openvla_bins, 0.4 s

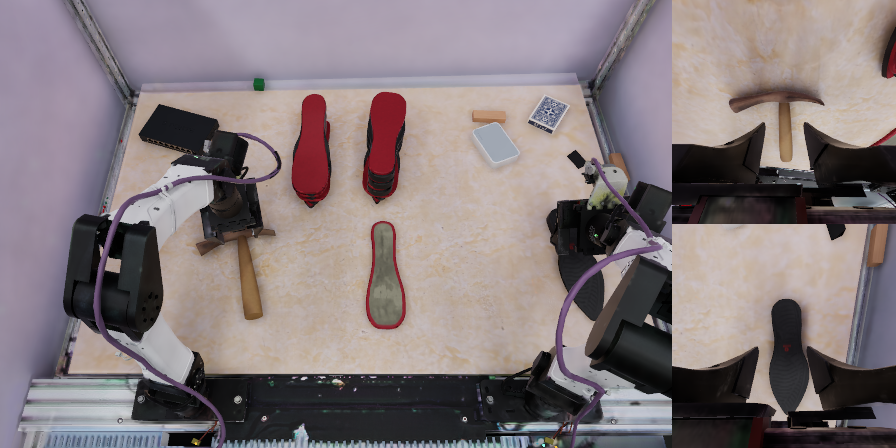R 469 22 998, -4 -23 97, 100 -8 2, 78. L -196 19 1017, -2 25 97, 98 -19 7, 61. Camera 956, -3 -49 -87

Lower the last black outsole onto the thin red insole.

128 128 128 129 128 128 229 128 128 128 128 128 128 176
